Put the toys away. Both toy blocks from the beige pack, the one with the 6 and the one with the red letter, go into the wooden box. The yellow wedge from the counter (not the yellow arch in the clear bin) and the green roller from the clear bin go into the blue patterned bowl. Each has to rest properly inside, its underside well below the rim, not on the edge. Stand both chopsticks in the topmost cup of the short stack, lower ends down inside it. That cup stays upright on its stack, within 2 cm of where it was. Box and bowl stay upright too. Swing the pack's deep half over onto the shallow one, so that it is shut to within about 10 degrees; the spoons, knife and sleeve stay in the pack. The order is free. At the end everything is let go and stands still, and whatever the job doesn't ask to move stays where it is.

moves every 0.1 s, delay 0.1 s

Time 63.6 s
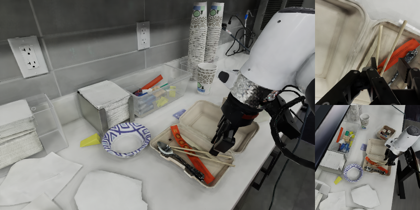C532 R539592338478597508465499406038e639456306

R495500499
R496500499
R497501499
R499501499
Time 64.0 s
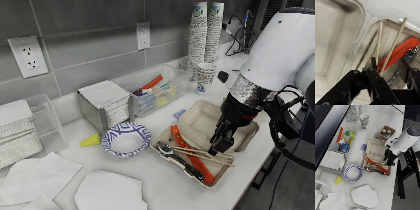C532 R538592338477597509465500406038e638457307

hold
hold
R501500498
R501500498
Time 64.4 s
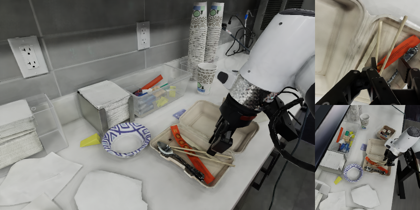C532 R538592338476597509464500407038e638457307

R501500499
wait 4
R499505501
R498511501500499500500
R497516502
R495520503
R496517503
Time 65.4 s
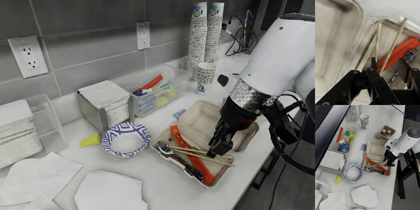C532 R537594338476597509465500406038e636457308

R495516504
R495513505
R494511506
R494511507
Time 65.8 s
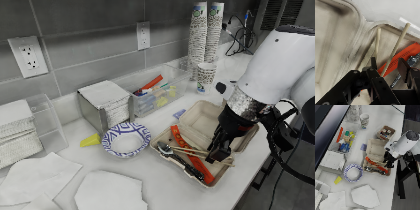C532 R537598337476597509466500406038e632458309

R493511508
R494509508
R494509509
R494508509
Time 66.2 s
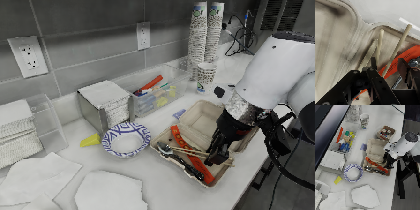C532 R537601337476597509466500406038e629459310

R495506509
R495504509
R496503509
R496502509
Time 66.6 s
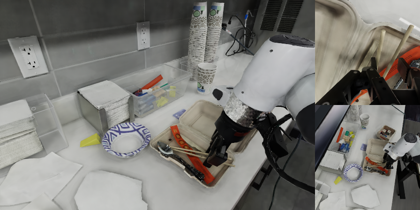C532 R536602337476597508466500406038e628459311

R496502509
R497502508
R498502505
R499501502
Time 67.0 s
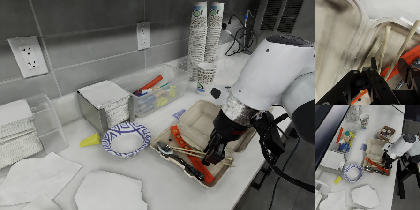C532 R535602339476597509465500406038e627459311

hold
hold
hold
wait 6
R502499502500502500488
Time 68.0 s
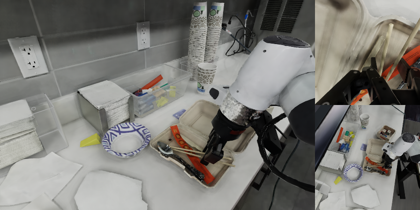C532 R535603339476597509465500406038e626460312

R503499504500505500488
R503499504500505500464
R503499504500503500473
R503499503500502500474
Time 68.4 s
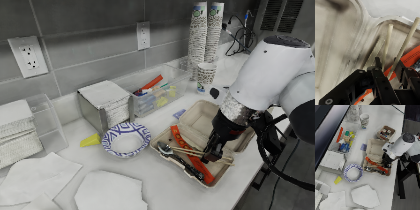C532 R535603340476597510463500407026e626460312

R502499502500501500483
R502499502500501500491
R502499502500501500491
R502499502500501500491
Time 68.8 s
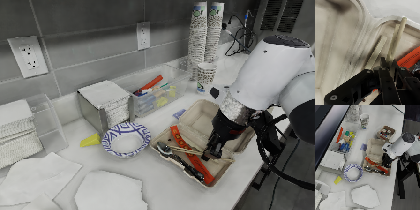C532 R535603340476597510462500407010e626460312

R502499501
hold
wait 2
R505487500
R509474501
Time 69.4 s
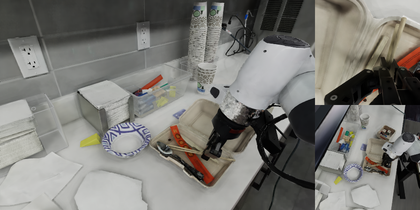C532 R535603341476597510461500408009e627459312

R514462505
R518455507499498499491
R520454513499496497491
R521456517499494496491
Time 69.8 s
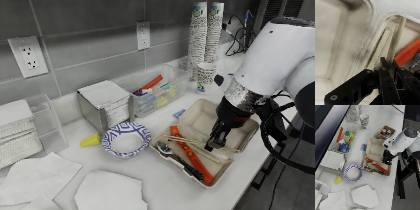C532 R538594343477597511461501408009e635457309

R519462522499492494491
R516467527499491493491
R512472533499489491491
R509476537499488490491
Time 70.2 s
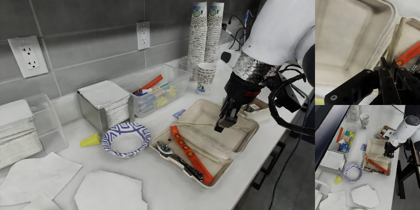C532 R544582350483598510466504406009e646456306

R507480540499488489491
R506482542499487489491
R505483543499487489491
R503485544499486488491
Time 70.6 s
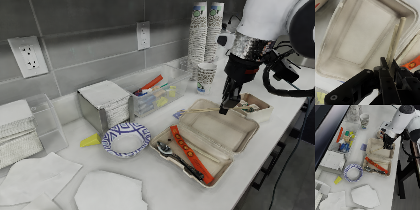C532 R549576360491599509474506404009e648456306

R502486545499486488491
R501487546499486487491
R501488546499486487491
R500488546499486487491
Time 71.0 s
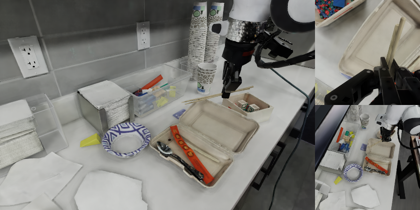C532 R553568374502600509487509401009e645456309

R500488546499486487491
R499488546499486487491
R499488546499485487491
R499488546499485487491
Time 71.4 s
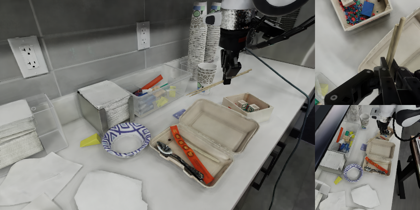C532 R557563385512599510497511401009e641457312

R499488546498486487491
R498489546498486487491
R498489547498486488491
R497489547498486488491
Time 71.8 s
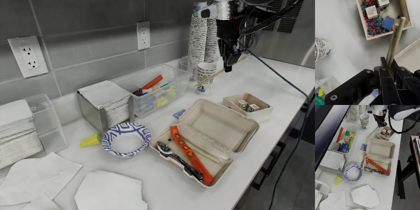C532 R561557400524596513511511401009e634458317

R497489546498486488491
R497489546497486487491
R496490546497485487491
R496490546497485487491
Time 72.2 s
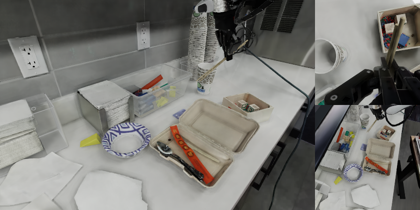C532 R565550412533593517523510403009e628461321

R496491547497486488491
R496492547497486488491
R496493547497486489491
R495495548497486490491
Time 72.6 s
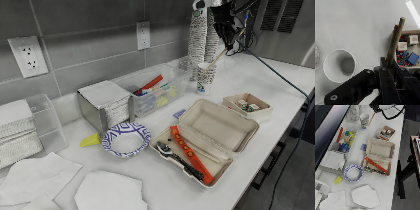C532 R568544425542588521534507406009e623464326

R495497548498487491491
R495498548498487491491
R495500546498488492491
R495502545497488493491
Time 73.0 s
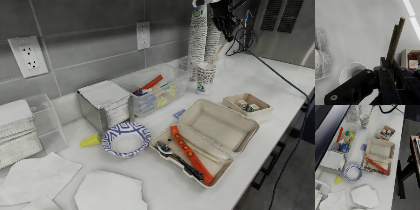C532 R571540437546585526542505410009e619467330

R494505542497489494491
R492507538497489495491
R489509528498491497491
R487510524498492498491
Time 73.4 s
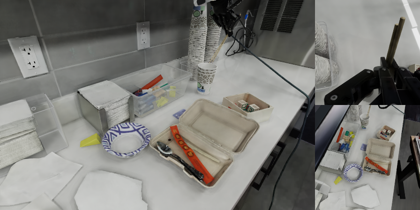C532 R575538449549582530549502413009e616470335

R486511522498492499491
R486511522498492499491
R485513518498493499491
R485514517498493500491
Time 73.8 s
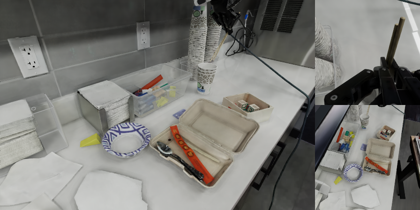C532 R576536454550581531552501414009e615472338

R484514516498493500491
R485513517498492500491
R485513516499493500491
R485514516499493500491
